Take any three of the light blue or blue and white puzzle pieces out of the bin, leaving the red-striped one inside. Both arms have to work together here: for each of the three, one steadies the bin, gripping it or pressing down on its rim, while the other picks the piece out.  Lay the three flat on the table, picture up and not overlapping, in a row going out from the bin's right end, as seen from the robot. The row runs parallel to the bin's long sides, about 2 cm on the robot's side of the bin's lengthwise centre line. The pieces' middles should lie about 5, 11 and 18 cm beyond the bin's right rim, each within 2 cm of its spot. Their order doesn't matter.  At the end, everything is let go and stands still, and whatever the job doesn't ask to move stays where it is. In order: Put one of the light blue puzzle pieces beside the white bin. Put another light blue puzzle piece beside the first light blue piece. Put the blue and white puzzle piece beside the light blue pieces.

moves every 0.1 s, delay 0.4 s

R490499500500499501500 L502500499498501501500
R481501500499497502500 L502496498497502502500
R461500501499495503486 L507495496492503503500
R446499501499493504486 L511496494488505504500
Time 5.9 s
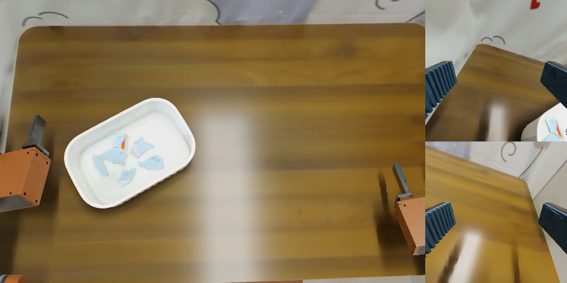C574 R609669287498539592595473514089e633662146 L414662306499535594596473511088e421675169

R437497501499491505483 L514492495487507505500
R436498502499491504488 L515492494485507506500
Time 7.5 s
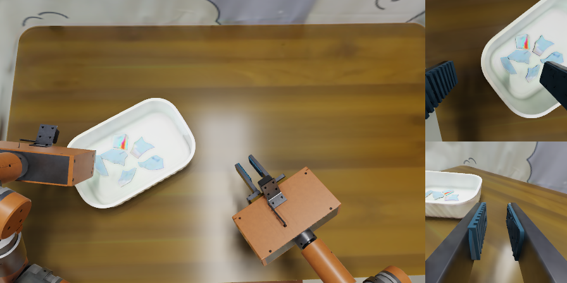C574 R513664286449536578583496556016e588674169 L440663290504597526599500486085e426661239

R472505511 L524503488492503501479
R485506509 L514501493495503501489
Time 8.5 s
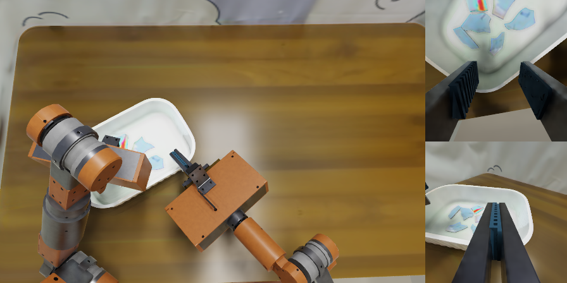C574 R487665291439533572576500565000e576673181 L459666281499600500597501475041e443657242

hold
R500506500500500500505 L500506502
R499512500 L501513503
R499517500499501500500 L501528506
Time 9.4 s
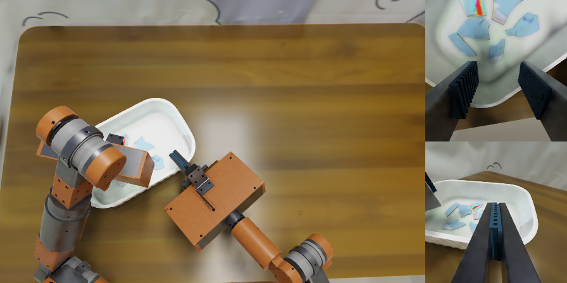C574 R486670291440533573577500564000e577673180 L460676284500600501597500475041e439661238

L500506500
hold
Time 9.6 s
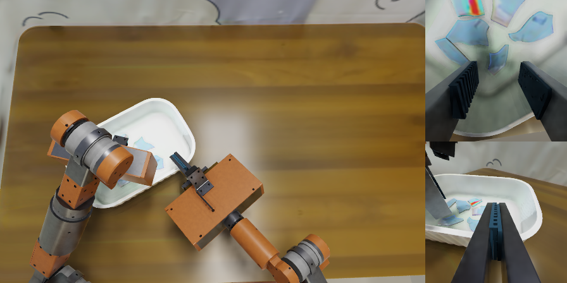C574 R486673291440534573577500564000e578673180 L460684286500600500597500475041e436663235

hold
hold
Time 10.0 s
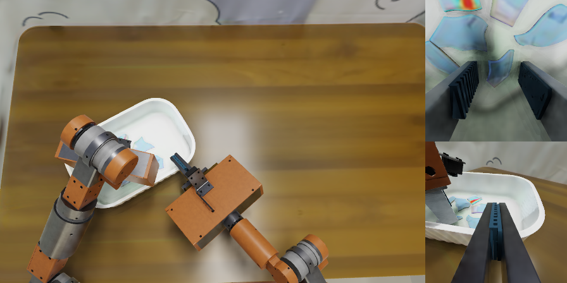C574 R486674291440534573577500564000e578674180 L459687286500600500597500475041e434664233

R500502500
R500502500
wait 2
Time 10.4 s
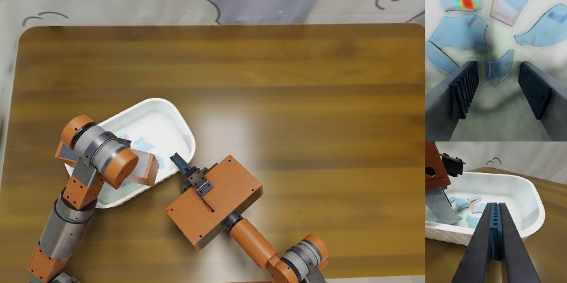C574 R486674291440533573577500564000e579674180 L459687286500600500597500475041e434664233

R500501499
R500502499
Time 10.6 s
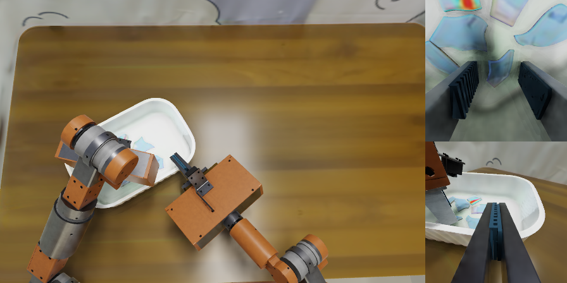C574 R486674291440533573577500564000e579674180 L459687286500600500597500475041e434664233

hold
hold
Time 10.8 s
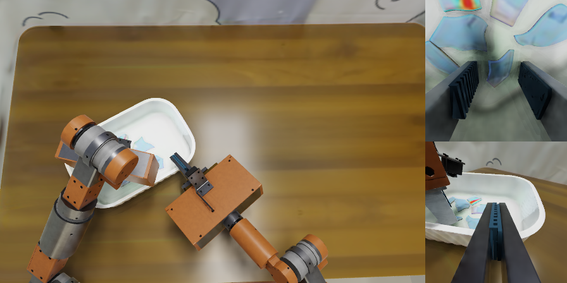C574 R486674291440533573577500564000e579674180 L459687286500600500597500475041e434664233

hold
L500502500
R500501500 L500503500
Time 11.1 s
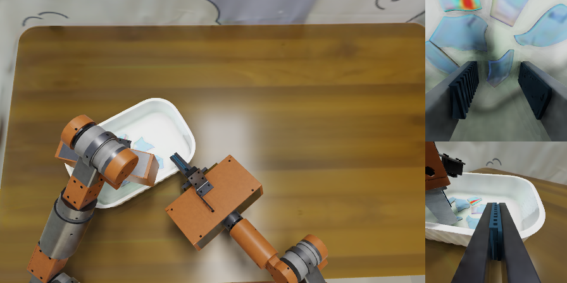C574 R486674291440533573577500564000e579674180 L459687286500600500597500475041e434664233

L500504500
L500504500
L500503500
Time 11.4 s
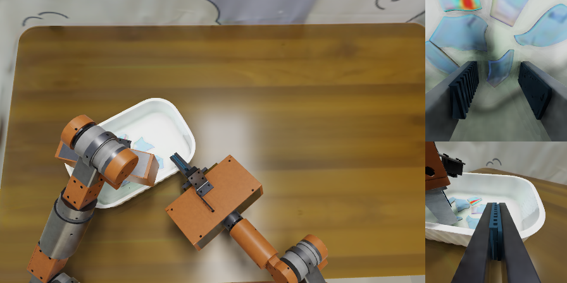C574 R486674291440533573577500564000e579674180 L460687286500600500597500475041e434664233

R500501500 L500503500
L500504500
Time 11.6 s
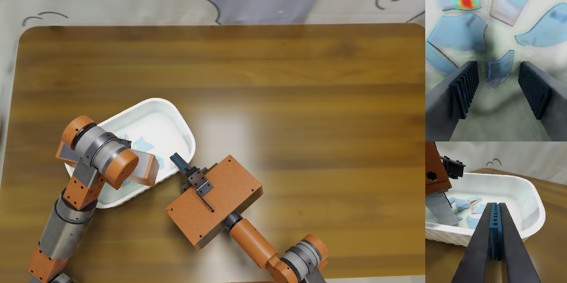C574 R486674291440533573577500564000e579674180 L460688286500600500597500475041e434665233

L500504500
L500503500
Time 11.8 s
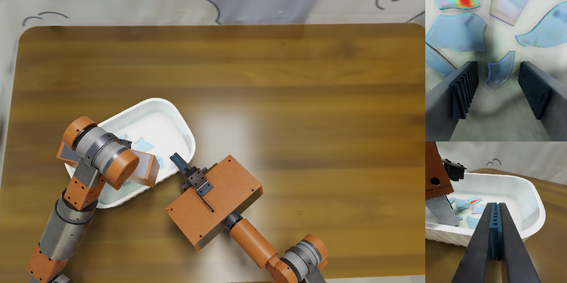C574 R486674291440533573577500564000e579674180 L460689286500600500597500475041e434665232

L500503500
L500504500
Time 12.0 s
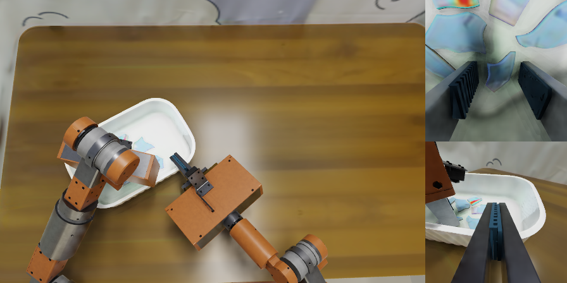C574 R486674291440533573577500564000e579674180 L460690286500600500597500475041e434665232

R500501500 L500500500
L500500500
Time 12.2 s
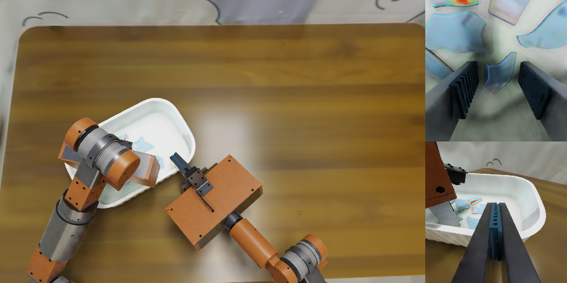C574 R486674291440533573577500564000e579674180 L460690286500600500597500475041e433665232

R500501499 L500500500
L500499499
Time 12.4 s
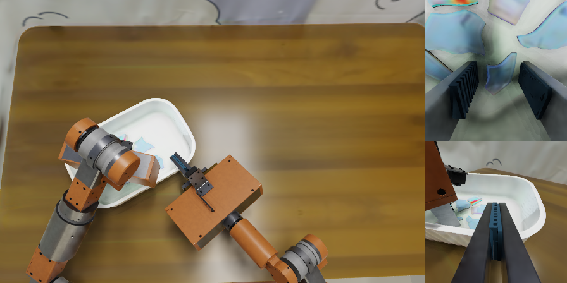C574 R486674291440533573577500564000e579674180 L460690286500600500597500474041e433665232

L500498499
R500501500
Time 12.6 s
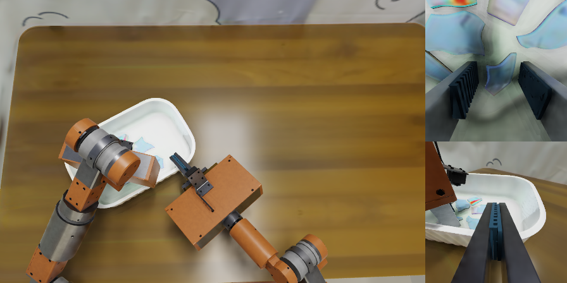C574 R486674291440533573577500564000e579674180 L460690286500600500597500474041e433665232

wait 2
L500501501500500500495
L500501500500500500495
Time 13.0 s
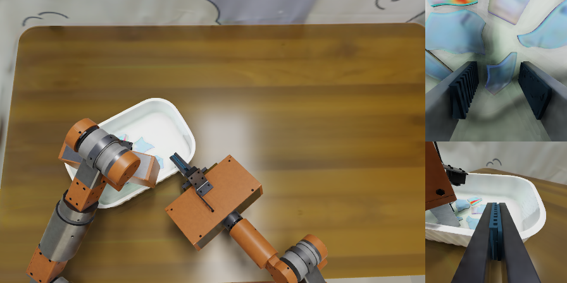C574 R486674291440533573577500564000e579674180 L460690286500600500597500475041e433665232

L500500500500500500490
L500500500500500500490
L500501500500500500490
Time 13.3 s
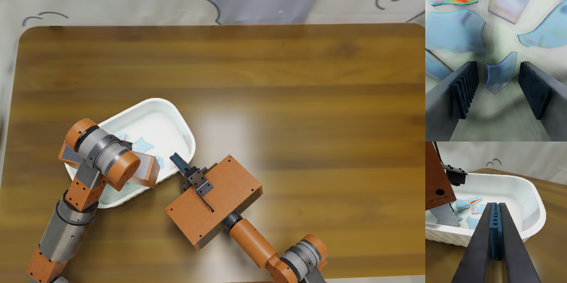C574 R486674291440532573577500564000e579674180 L460690286500600500597500475038e433665232

L500501500500500500490
L501494501500500500490
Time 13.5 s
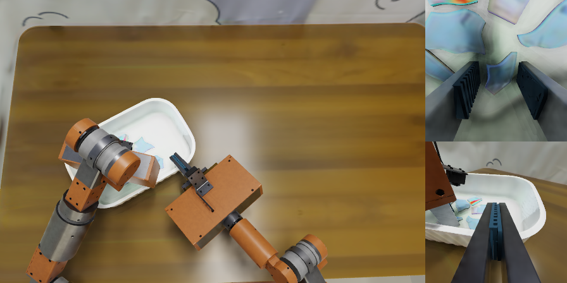C574 R486674291440532573577500564000e579674180 L460690286500600500597500475033e433665232

R500502500 L502487501500500500490
L505484503500500500495
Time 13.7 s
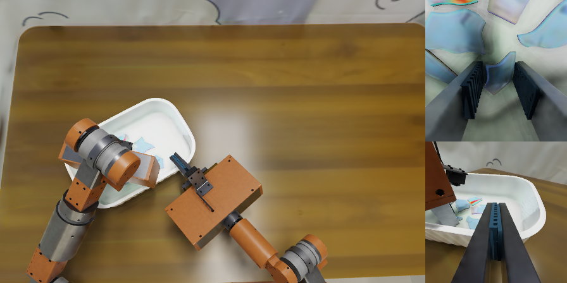C574 R486674291440532573577500564000e579674180 L460690286500600500597500475027e433665232

L507484504500500500495
L505491503501500500495
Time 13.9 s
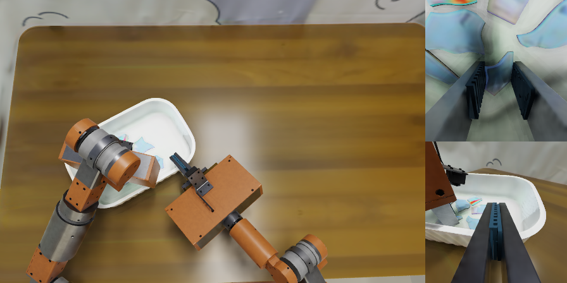C574 R486674291440532573577500564000e579674180 L459689285499600499597501475025e434665232

R500500499 L502497502501500499505
L500500500
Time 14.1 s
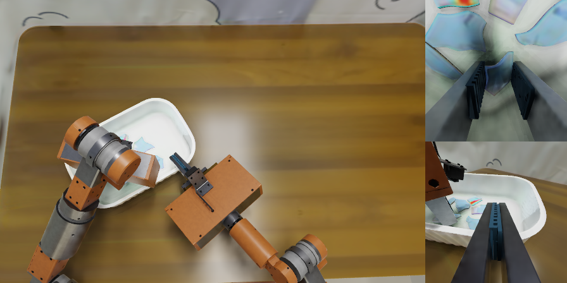C574 R486674292440532573577500564000e579674180 L460687286499600499597501475025e435664234

hold
hold
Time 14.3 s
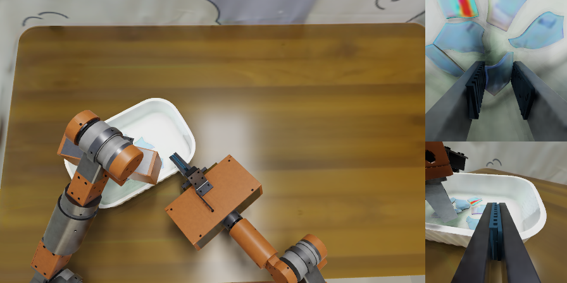C574 R486674292440532573577500564000e579674180 L461684287499600500597501475026e436663235

hold
L505495503
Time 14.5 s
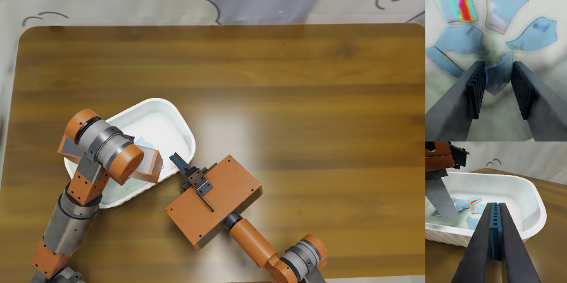C574 R486674291440532573577500564000e579674180 L461684287500600500597500475026e437663235

L510490506
L521478513500501500500
L530470518
L537467523501502500500
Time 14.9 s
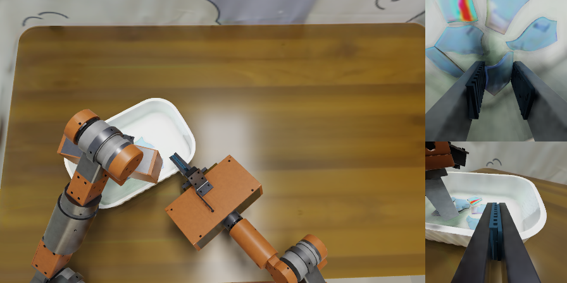C574 R486674291440532573577500564000e579674180 L462684287499600500597501475025e437662236

L539469524500503500500
L543479526500507500500
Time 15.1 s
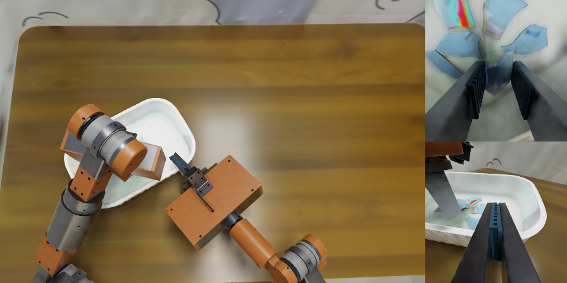C574 R486674291440532573577500564000e579674180 L465680289499600499597501475025e441659240

L547488528500510499500
L547495528500511500500
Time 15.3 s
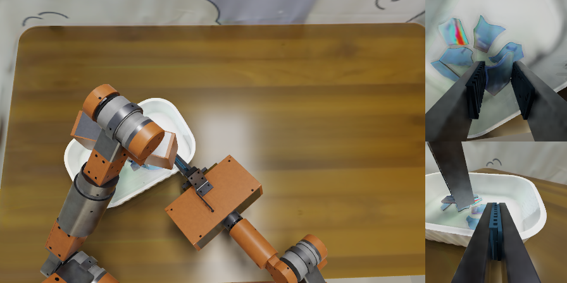C574 R486674291440532573577500564000e579674180 L473673294499600500596501474025e447653245

R500501500 L547498528500511500500
L537510522500509500500
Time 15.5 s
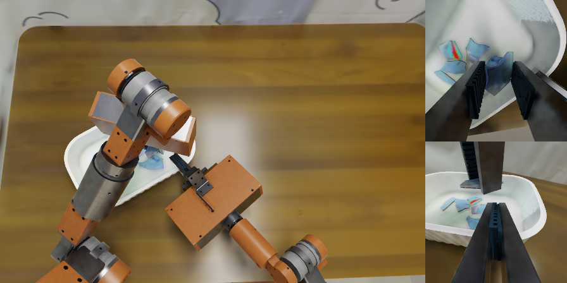C574 R486674291440532573577500564000e579674180 L482668300499600500595501470025e452647250

L528520516500507500500e501485511
L514536507500505500500e492502503
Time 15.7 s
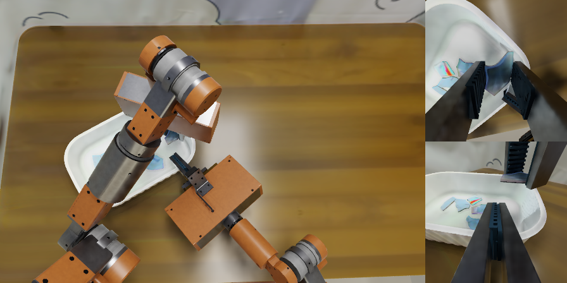C574 R486674291440532573577500564000e579674180 L492668306499600500592500462025e457640255

L501546503
L499544499
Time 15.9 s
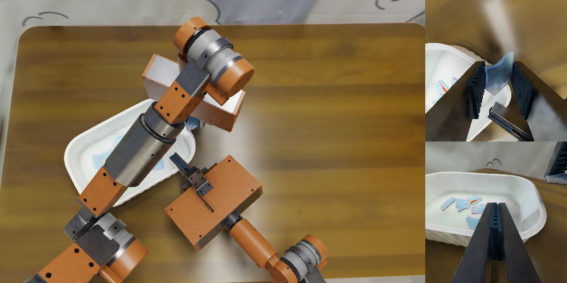C574 R486674291440532573577500564000e579674180 L501669312500600501589500455025e459635258

L501534499
L501519500
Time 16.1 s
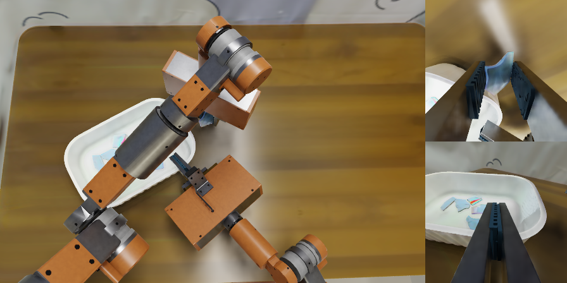C574 R486674291440532573577500564000e579674180 L505676314501600501587499451025e459635258

L500509500
L500503500500501501514e495498504
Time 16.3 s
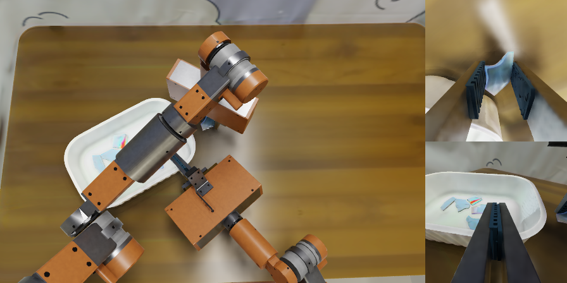C574 R486674291440532573577500564000e579674180 L505686313501600500587499451025e457638257

L500501500500501501512e495498504
L499500501500500500506
